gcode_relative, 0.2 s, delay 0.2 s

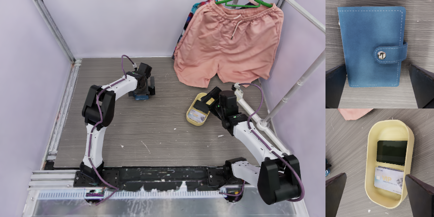R 320 -233 125, 81 3 -58, -37 -74 -56, 90. L 456 111 18, 48 4 -88, 7 -100 -1, 90. Camera -175 -11 949, 50 1 -87, -1 -100 -2

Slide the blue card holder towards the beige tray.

T2 G91 G1 X0.4 Y-0.1 Z0.0 A0.2 B-0.1 C-0.2 S83.7
